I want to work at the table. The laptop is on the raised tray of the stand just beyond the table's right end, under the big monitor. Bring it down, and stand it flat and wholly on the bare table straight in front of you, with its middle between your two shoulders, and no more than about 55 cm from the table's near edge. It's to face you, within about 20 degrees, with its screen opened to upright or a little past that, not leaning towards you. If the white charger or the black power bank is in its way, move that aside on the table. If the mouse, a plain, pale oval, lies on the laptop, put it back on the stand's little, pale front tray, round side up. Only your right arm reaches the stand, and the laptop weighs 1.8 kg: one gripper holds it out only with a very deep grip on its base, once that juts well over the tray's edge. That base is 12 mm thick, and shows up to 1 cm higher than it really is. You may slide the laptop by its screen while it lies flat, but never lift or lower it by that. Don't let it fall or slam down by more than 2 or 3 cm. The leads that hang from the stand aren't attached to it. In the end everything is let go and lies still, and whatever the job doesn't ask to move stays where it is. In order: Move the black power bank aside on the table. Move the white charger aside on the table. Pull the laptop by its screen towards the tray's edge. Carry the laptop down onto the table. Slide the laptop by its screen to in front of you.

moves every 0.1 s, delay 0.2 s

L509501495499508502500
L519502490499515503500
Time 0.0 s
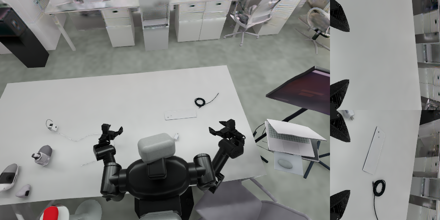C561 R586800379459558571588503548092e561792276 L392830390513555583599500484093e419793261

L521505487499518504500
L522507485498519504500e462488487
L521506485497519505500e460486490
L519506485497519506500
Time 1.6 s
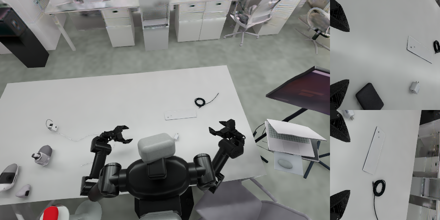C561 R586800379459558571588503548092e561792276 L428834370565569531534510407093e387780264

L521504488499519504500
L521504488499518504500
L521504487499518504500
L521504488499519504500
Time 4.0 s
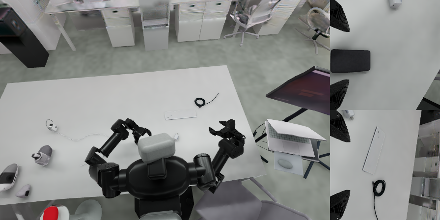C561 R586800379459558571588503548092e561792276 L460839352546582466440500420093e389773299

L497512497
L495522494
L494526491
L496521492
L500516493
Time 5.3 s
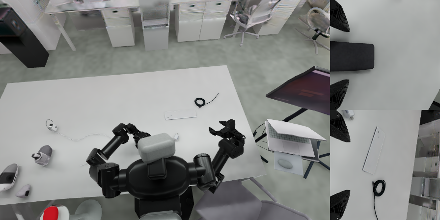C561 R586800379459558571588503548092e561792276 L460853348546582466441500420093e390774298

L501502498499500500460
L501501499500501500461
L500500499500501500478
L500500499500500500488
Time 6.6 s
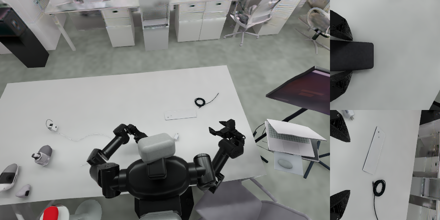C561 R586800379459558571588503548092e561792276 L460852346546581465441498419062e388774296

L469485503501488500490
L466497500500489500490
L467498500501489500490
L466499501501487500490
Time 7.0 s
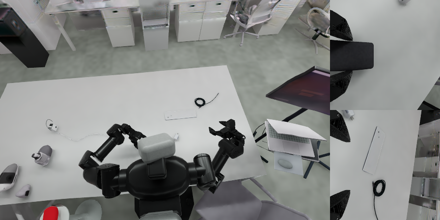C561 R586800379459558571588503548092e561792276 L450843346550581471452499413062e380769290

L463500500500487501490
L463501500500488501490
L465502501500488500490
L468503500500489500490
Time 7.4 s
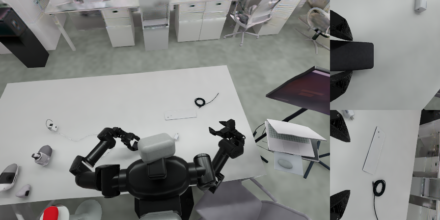C561 R586800379459558571588503548092e561792276 L437843346555581481468500405062e372763282

L480502500500494501490
L491508500
L497513502500499500490
L498515501
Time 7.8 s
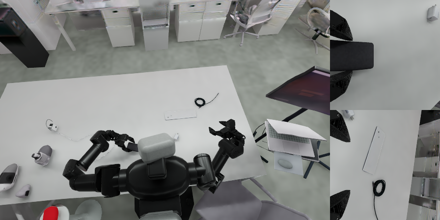C561 R586800379459558571588503548092e561792276 L429845346556582487477500403062e368760277

L498512500500499500490
L499510501
L499508500
L500508500
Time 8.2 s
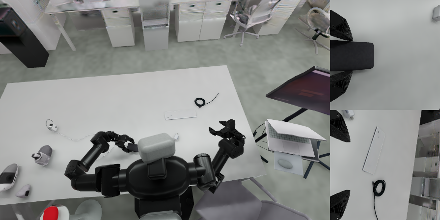C561 R586800379459558571588503548092e561792276 L427850346556582487479499402062e370762278

L499507501500499500490
L499507501
L499505501
L500503500
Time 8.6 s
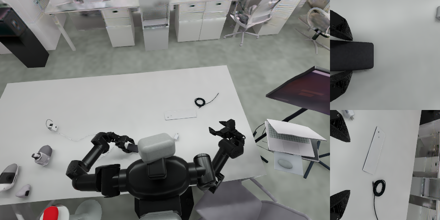C561 R586800379459558571588503548092e561792276 L427853346556582488480499402062e371763278

hold
hold
hold
L500500501500500500524
L500500501500500500524
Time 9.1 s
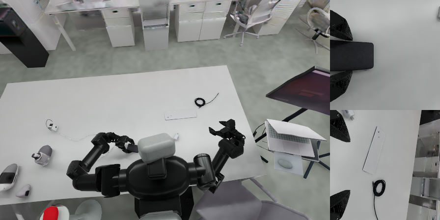C561 R586800379459558571588503548092e561792276 L427854345556582488480499402062e371763278

L500500501500500500520
L500500500500500500509
hold
hold
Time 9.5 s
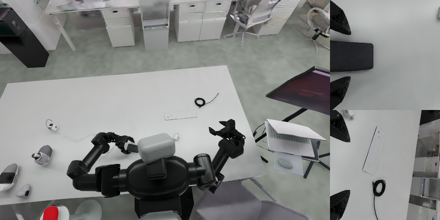C561 R586800379459558571588503548092e561792276 L427854346556582488480499402085e371763278

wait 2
L500476500
L500453500
L498441503
L499442501
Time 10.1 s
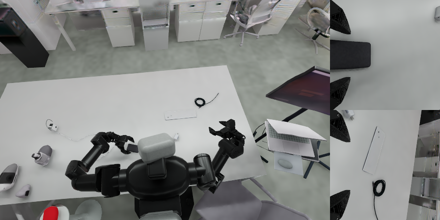C561 R586800379459558571588503548092e561792276 L428845345557581487480499402085e368759277

L499466501
L499489501
hold
hold
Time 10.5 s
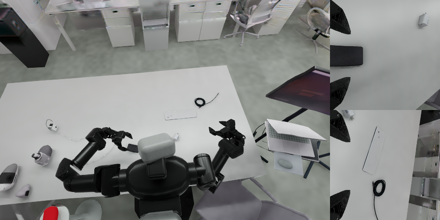C561 R586800379459558571588503548092e561792276 L427830346556582488479500402085e363752275

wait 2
L515502502501494498500
L529504505502489495500
L534504502501490494500
L534504502501490495500
L537503504501489495500
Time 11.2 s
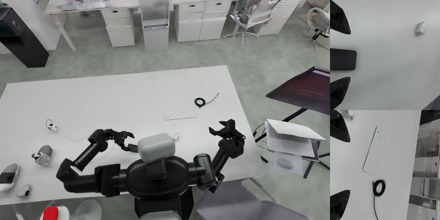C561 R586800379459558571588503548092e561792276 L436832348561579496492502400085e364754274

L536503503501489495500
L535503503501489494500
L536504503501489494500
L535504503501489495500
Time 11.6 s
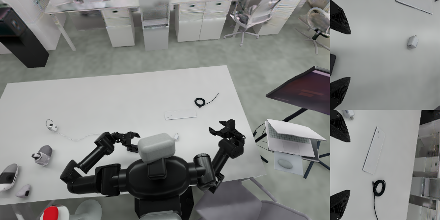C561 R586800379459558571588503548092e561792276 L449834350566575509509504400085e368760272

L536503503501489495500e519526490
L538503502501489494500e523528489
L537502503501489494500
L535503504501489494500
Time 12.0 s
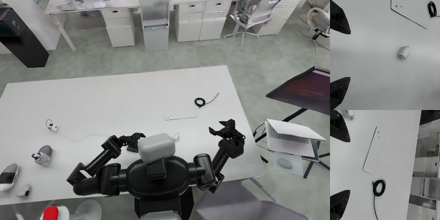C561 R586800379459558571588503548092e561792276 L463836353568570522526505404085e375769269

L537504503502489494500
L536504501501490495500
L537504501500489494500
L538503504501488494500
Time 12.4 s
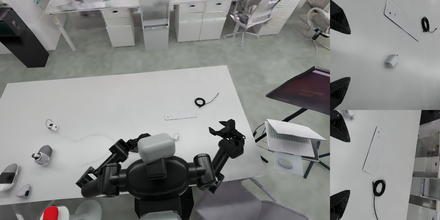C561 R586800379459558571588503548092e561792276 L476837356568565535542505409085e385778265

L536505501501489494500
L536505501501489494495
L535506502500489495495
L534505501500491495500
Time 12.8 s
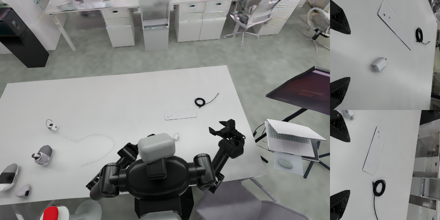C561 R586800379459558571588503548092e561792276 L489839359565558549558505418085e397786261

L521503500500494497500
L517503499500495497500e521506491
L517503502501494497500
L518503500500495497500
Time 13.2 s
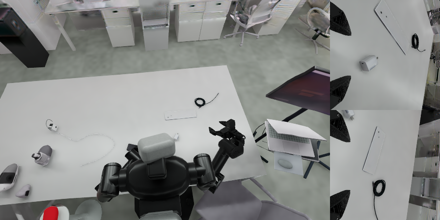C561 R586800379459558571588503548092e561792276 L499840360562555556566502425080e408790258

L514503500500496498500
L511502501500497499500
L510502500500498499500
L509501500500497499500
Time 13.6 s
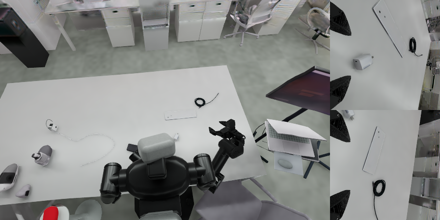C561 R586800379459558571588503548092e561792276 L504841361560553561571501429080e415792256

L509501500500497499500
L510501500500498498500e502501504
L507501500e498501506
L503501501
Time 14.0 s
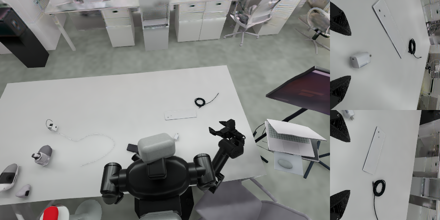C561 R586800379459558571588503548092e561792276 L508841361558551563574499433080e418792256

L501501500
L501500500
hold
hold
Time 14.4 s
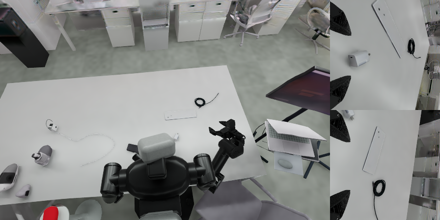C561 R586800379459558571588503548092e561792276 L509841361558551563574499432080e419793256

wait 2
L506505503500493500500
L511511505501487500500
L518514500500486498500
L517515500499486498500e525502497
L516514503499489499495e518502508
L514511506500494500495
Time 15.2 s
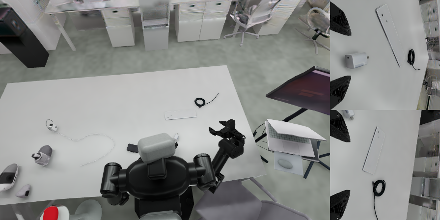C561 R586800379459558571588503548092e561792276 L513846364544550575586499450080e428793255

L510507507501496500495
L507506507
L505506507e495502519
L504504507e491502523
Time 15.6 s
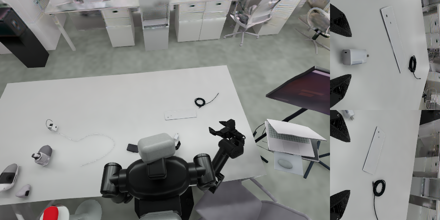C561 R586800379459558571588503548092e561792276 L517850366539550578589500455075e433794258

L503503507
L504503505
L503503506
L504502506e495500517
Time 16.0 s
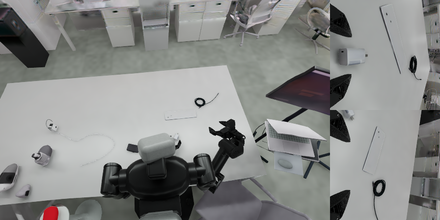C561 R586800379459558571588503548092e561792276 L518851369539550578590500456075e431794264

L502501504500499500460e494500515
L500500502501500501460
L501500499500501500460
L500500499500501500471
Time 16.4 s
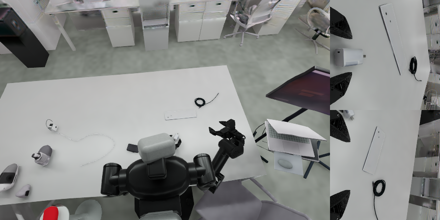C561 R586800379459558571588503548092e561792276 L519852371538550578590500456049e431794268

L500500500500500500483
L500500500500500500486
L500500500500500500486
L500500500500500500486
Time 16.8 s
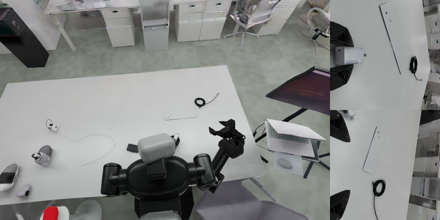C561 R586800379459558571588503548092e561792276 L519852371538550578590500456035e430794268

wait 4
L497481503
L493462505
L483467516
L473486522501500499490e475498515
L466498525e472496518
L466496527502501501490
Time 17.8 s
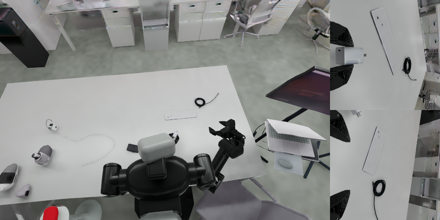C561 R586800379459558571588503548092e561792276 L513843374540551577589498455035e425794269

L470496525
L467498526
L479497518
L478498518
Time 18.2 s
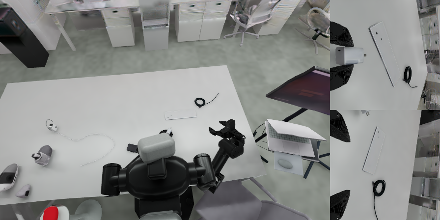C561 R586800379459558571588503548092e561792276 L501843382541550576589499454035e416793274

L475499519500501499490
L466499526
L476498519
L478498517500500501490
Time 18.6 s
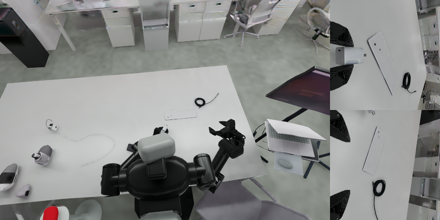C561 R586800379459558571588503548092e561792276 L491843389541550576588499453035e411791277

L475499520
L465498527501500501490
L477498518
L477499517
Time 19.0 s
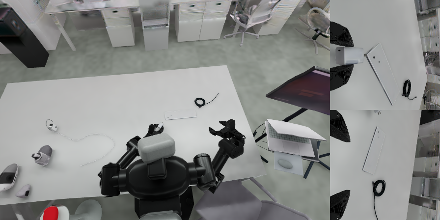C561 R586800379459558571588503548092e561792276 L482842396542550575588499452035e406789280

L477500519
L470500523501500500490
L478499517
L486507510
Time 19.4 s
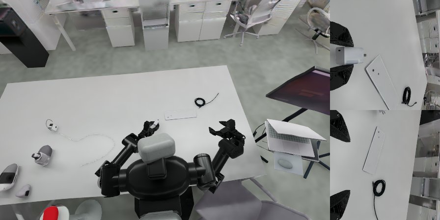C561 R586800379459558571588503548092e561792276 L473843402543550575587499451035e403787283

L494511506
L497514503
L499511502
L499508502
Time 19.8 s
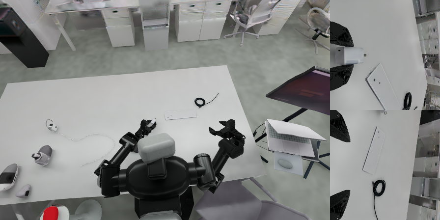C561 R586800379459558571588503548092e561792276 L469847405542550576587500451035e402787284

L499506502
L499506502
L499507502
L499507502
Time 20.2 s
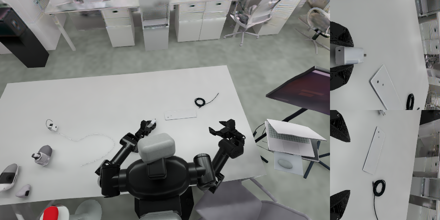C561 R586800379459558571588503548092e561792276 L468850405542550576587499451035e403787284

L500503501
hold
L501499501
L501499501
